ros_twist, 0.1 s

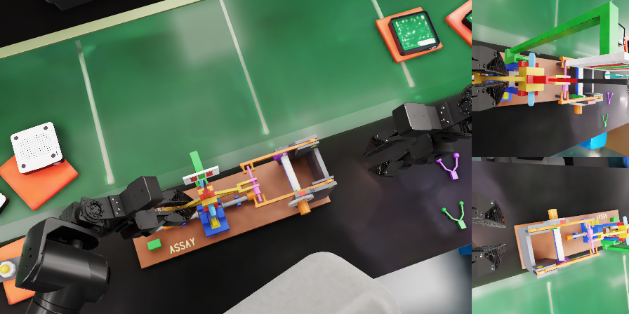R 328 -301 207, 9 49 -87, 99 -17 0, 23. L 371 60 145, 1 -71 -71, -100 -2 0, 8. Camera 153 38 1142, 28 -9 -96, -32 -95 0

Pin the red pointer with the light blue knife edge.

right_twist: {linear: {x: 0.000, y: 0.000, z: 0.000}, angular: {x: 0.00, y: 0.00, z: 0.00}}
right_gripper: {position: 0.024}
left_twist: {linear: {x: 0.002, y: -0.004, z: -0.019}, angular: {x: 0.00, y: 0.00, z: 0.00}}
left_gripper: {position: 0.000}
